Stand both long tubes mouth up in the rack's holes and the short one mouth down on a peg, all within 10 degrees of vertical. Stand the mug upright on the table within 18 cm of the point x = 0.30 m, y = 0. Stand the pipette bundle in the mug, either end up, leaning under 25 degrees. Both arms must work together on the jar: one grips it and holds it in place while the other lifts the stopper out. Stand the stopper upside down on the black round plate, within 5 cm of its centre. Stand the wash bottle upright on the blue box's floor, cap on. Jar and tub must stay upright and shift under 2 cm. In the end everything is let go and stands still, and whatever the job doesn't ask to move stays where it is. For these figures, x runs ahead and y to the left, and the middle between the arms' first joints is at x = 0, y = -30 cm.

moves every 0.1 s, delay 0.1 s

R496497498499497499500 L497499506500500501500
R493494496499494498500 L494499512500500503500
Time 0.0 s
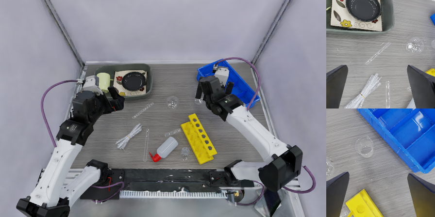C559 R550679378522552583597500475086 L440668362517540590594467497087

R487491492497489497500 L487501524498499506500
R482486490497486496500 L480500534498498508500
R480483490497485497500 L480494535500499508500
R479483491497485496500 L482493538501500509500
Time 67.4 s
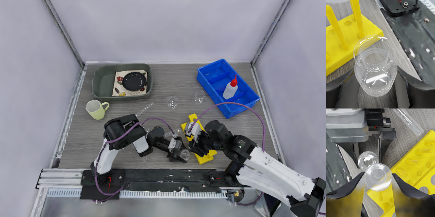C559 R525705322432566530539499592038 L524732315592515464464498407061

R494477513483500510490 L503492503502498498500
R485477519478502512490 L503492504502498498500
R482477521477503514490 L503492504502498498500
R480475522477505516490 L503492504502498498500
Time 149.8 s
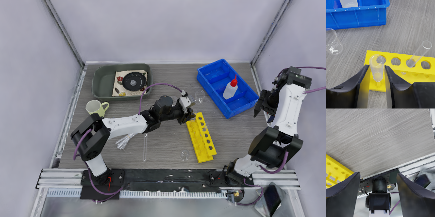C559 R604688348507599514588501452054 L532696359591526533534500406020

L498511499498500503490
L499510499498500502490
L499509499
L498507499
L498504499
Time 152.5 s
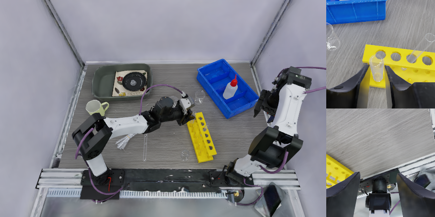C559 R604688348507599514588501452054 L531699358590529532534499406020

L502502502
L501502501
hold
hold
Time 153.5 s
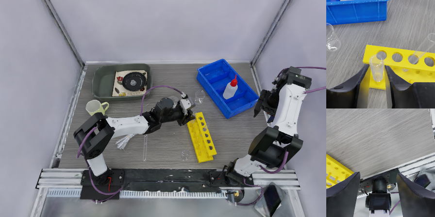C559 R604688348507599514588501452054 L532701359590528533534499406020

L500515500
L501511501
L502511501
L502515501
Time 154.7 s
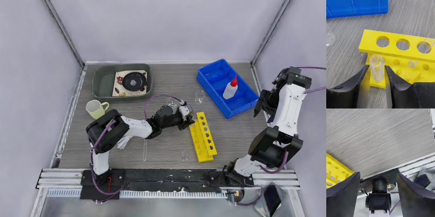C559 R604688348507599514588501452054 L533713360591523534534501406020

L494530496496501506490
L493531496495500507490
L494530496495500508490
L494529497495500508490
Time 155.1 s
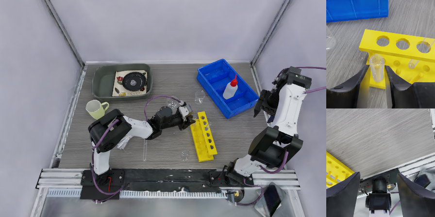C559 R604688348507599514588501452054 L534713360592519534534501406020

L494529497495500509490
L494529496494500509490
L493529496494500509490
L493529496494500509490
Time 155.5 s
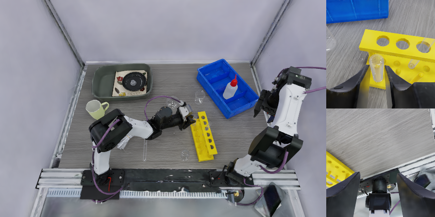C559 R604688348507599514588501452054 L534713360592518534534502406020

L493530496494500509490
L493530496494500509490
L493529496494500509490
L493529496494500510490
L493529496494500510490
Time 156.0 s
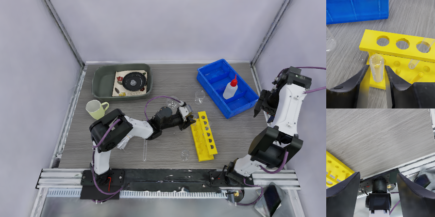C559 R604688348507599514588501452054 L534713360592518534534502406020

L493528495494500510490
L493527496494500509490
L493527496494500509490
L493526496494500509490
L493527496494500509490
L493527496494500509490
L493526496494500509490
L493526496494500509490
L493527496494500509490
L493527496494500509490
L493526496494500509490
L500500500500500500490
hold
L499502500
L499502499
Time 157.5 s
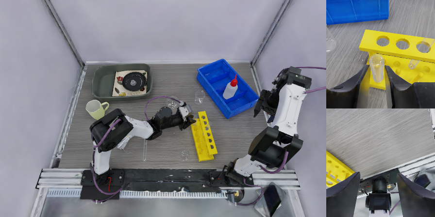C559 R604688348507599514588501452054 L535713360592517534534502406020

L499503499
L499500499
L499499499
L499492499
L498485499499500502490
L499477499
L499469499
L499464499499500502490
L499458499500500501490
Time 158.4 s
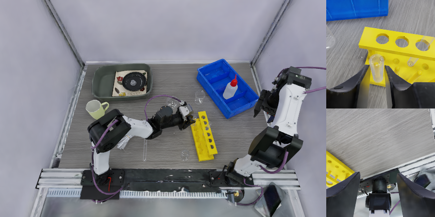C559 R604688348507599514588501452054 L534713360592522534534501406020

L498454499499501502490
L497449498499501502490
L499446499
L500443500503501497490
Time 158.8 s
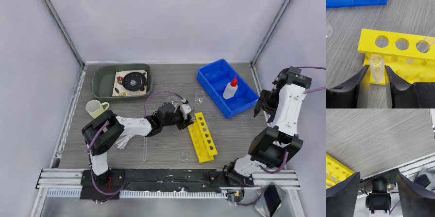C559 R604688348507599514588501452054 L531712358588534532535497406020

L503445503505501494490
L505448504507501492490
L507449505508501490490
L507450505508501490490
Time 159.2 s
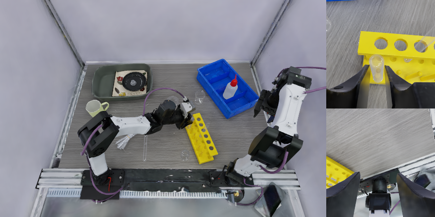C559 R604688348507599514588501452054 L530711357587539531535496406020

L507449505508501490490
L507449505508501490490
L507451505508501489490
L508457505508501490490
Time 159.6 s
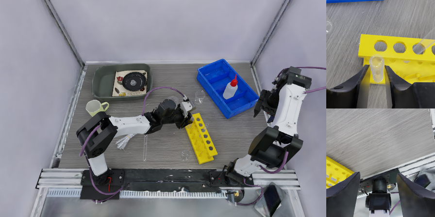C559 R604688348507599514588501452054 L530707358587538531535496406020

L506472503506501493490
L505487502504501496490
L503498501
L502501501
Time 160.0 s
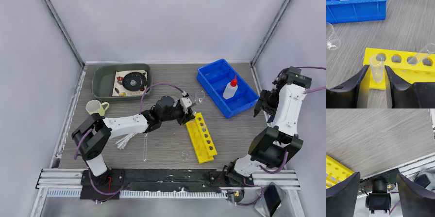C559 R604688348507599514588501452054 L532698358590530532534499406020

L501503501
L500504501
L500505500
L500506500
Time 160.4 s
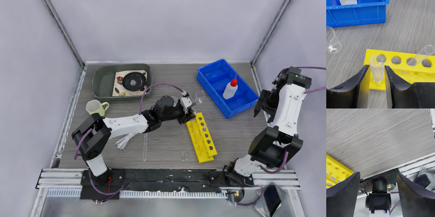C559 R604688348507599514588501452054 L532697359590528532534500406020

L500507500
L499507500
L499506500
L499506500
L499514499
L499522498498500502490
L497527497
L495530496498500502490
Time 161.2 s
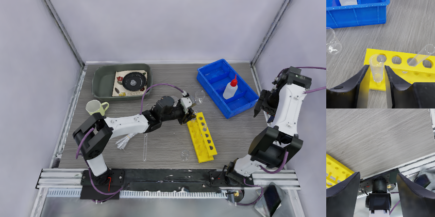C559 R604688348507599514588501452054 L533698359590528532534500406020

L494531496
L495531497
L495533497
L495534496
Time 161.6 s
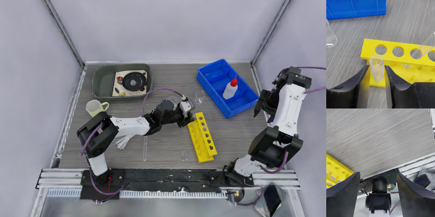C559 R604688348507599514588501452054 L532706358590529532534500406020

L493521495500500499490
L491507494501500498490
L488499492
L486498491
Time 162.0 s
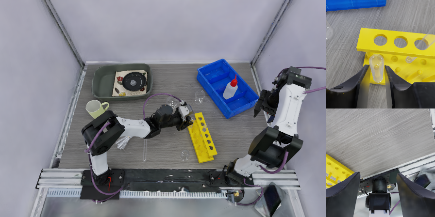C559 R604688348507599514588501452054 L531713358590529532534500406020

L484498489
L482499488
L482502488
L483504489
